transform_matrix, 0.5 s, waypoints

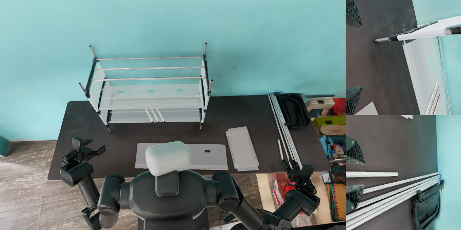R 250 -751 60, 85 -8 -51, -10 -100 0, 34. L 372 435 175, 73 -34 -59, -41 -91 2, 92. Camera -129 -34 1360, 50 0 -87, -3 -100 -2
right matrix: 0.512 -0.097 0.854 0.250 -0.053 -0.995 -0.081 -0.751 0.857 -0.003 -0.515 0.060; gripper: 0.034
left matrix: 0.547 -0.407 0.732 0.372 -0.227 -0.913 -0.338 0.435 0.806 0.018 -0.592 0.175; gripper: 0.092

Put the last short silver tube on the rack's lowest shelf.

right matrix: 0.512 -0.094 0.854 0.275 -0.050 -0.996 -0.079 -0.754 0.858 -0.003 -0.514 0.010; gripper: 0.026
